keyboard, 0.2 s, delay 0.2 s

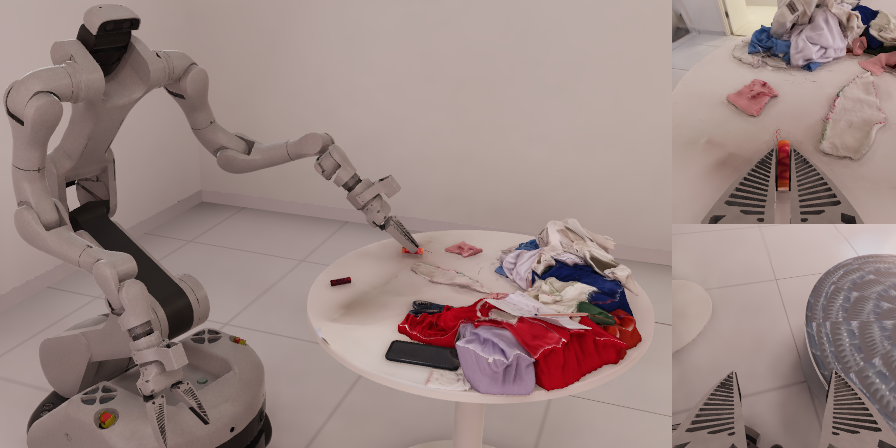R -340 1039 1468, 39 86 -31, -58 -3 -81, 119. L 219 810 2033, 69 71 -16, -22 0 -97, 16. Base. Camera 836, 0 34 94, 100 0 0

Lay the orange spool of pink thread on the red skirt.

R> x1 L> r23 s13 k1 x4
